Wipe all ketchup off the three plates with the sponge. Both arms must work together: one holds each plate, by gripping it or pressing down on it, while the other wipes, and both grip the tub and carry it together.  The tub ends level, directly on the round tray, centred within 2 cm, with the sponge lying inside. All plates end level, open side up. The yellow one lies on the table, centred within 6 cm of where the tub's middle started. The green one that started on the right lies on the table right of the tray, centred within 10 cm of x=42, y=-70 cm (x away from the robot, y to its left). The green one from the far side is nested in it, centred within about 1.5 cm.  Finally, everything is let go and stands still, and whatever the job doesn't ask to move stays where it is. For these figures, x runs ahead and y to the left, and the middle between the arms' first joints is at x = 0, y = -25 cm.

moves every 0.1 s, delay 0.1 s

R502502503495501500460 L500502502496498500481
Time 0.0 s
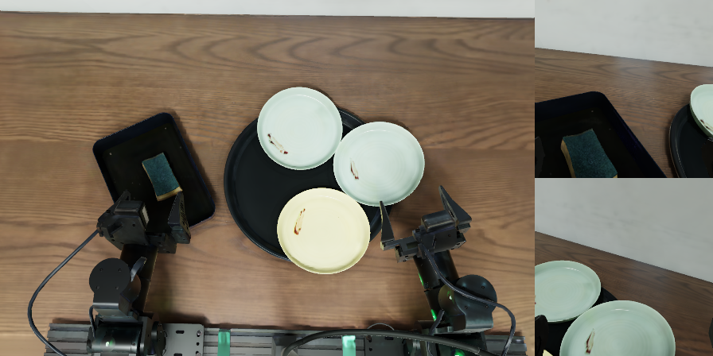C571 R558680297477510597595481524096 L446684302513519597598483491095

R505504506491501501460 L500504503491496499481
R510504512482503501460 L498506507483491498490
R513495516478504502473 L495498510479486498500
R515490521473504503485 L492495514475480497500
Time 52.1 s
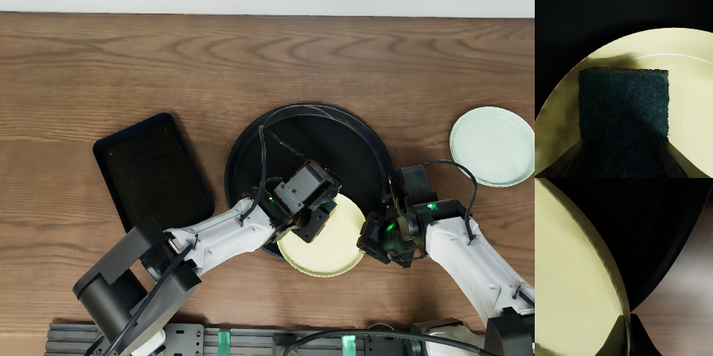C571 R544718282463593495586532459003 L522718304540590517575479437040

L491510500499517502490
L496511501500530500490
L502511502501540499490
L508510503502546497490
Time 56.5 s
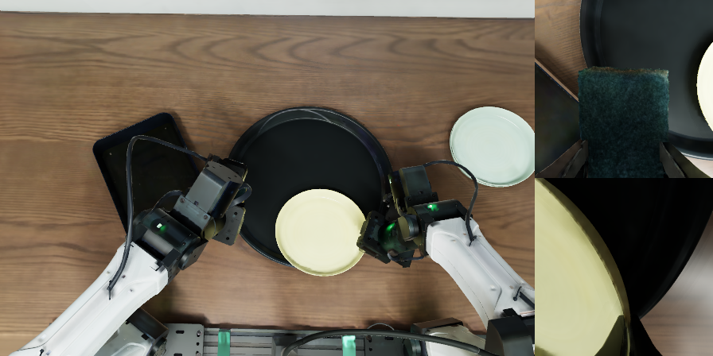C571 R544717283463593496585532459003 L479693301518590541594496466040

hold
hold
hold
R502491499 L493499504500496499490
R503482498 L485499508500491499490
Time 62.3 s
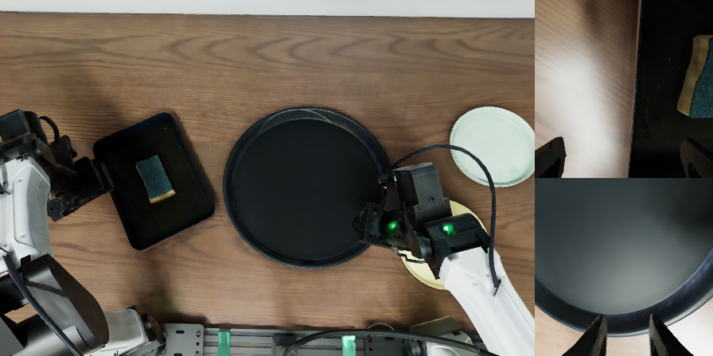C571 R538701290463590521591540492026 L413701307511599510585486551070

R434490537510495493500 L503489508504505498500
R433490538511493493500 L502490507504504499500
R431490537511491493500 L501489507503503499500
R429489538512490493500 L501491506503502499500
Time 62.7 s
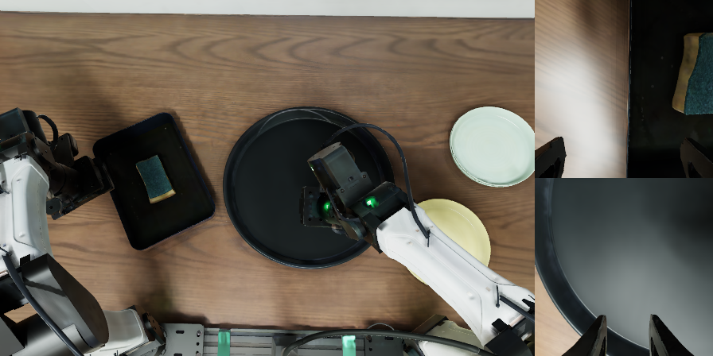C571 R513702299465591520594534508026 L413700308512599511587484547070

R427488538513489494500 L500494504
R426488538513488494500 L501498502
R425488536513486494500
R431490533513486493500
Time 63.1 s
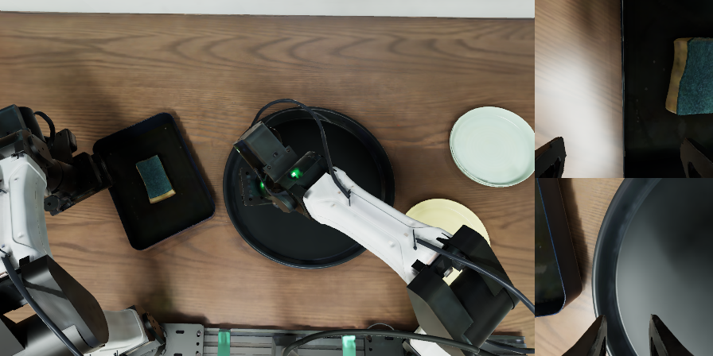C571 R488702310465591521592529525026 L414698309513598514587482546070

R435491530513486493500
R451491524511489494500
R464491520510492496500
R482491513508496497500
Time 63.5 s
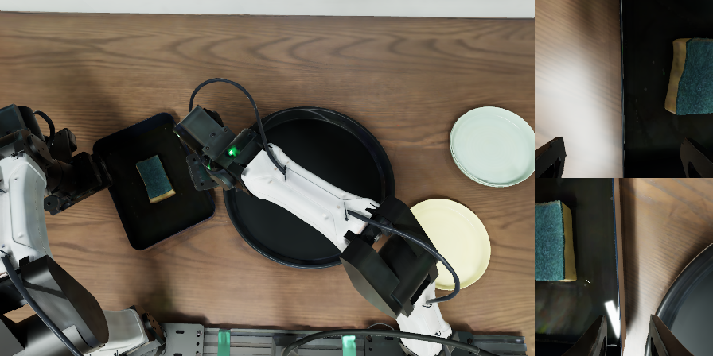C571 R468702317466592522588523541026 L414698309513598514587482546070

R491491510507499498500
R497492506505500498500
R497493505505500498500
R497494504504501498500
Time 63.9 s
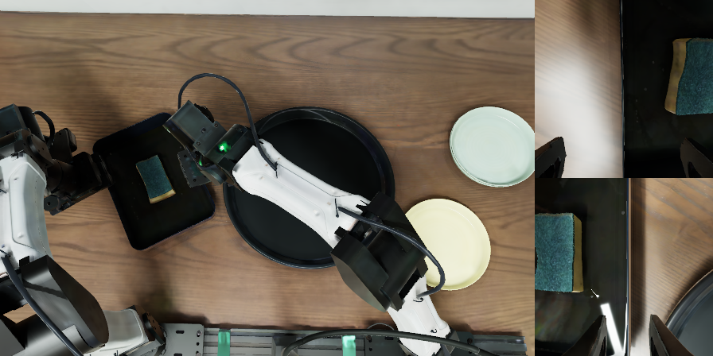C571 R465702319466591523587521544026 L414698309513598514587482546070

R497494504504501498500
R497495504504501498500
R499497503503501499500
hold
